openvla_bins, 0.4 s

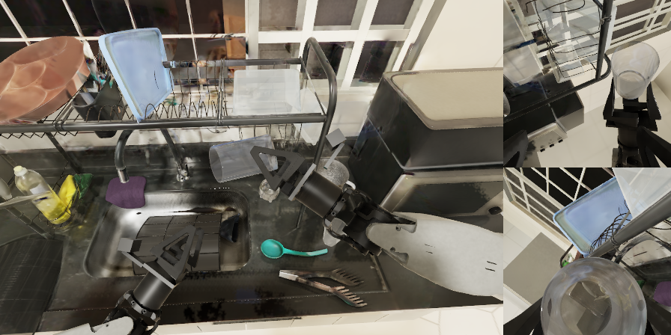R 19 -21 442, -79 -56 25, 24 10 97, 66. L -113 129 492, 55 -79 25, 4 -27 -96, 89. Base. Head 0 49. Camera 786, 0 -66 -75

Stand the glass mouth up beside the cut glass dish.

133 156 158 127 107 143 156 136 128 131 126 128 127 255 128 128 128 128 128
